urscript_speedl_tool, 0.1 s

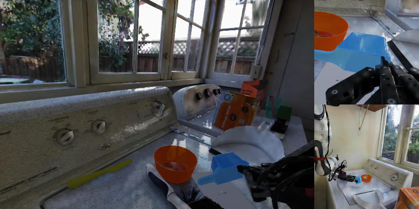R 227 237 320, -32 33 89, 89 -21 39, 2. Camera 300, 2 26 96, 100 -7 0

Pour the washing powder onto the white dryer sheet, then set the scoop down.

speedl(in_tool([0.000, 0.003, 0.005, -0.01, -0.04, -0.02]), a=5)
rq_move(255)
